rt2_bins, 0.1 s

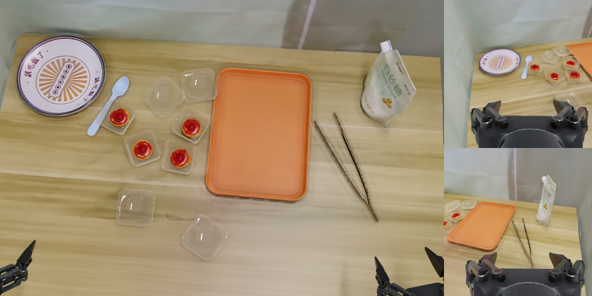R 293 -338 210, 77 21 -60, 25 -97 -2, 89. L 289 336 211, 77 -21 -60, -24 -97 2, 89. Camera 154 -38 1223, 30 2 -96, 5 -100 0

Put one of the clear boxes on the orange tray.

0 128 128 128 128 128 128 0 134 121 124 128 128 127 14
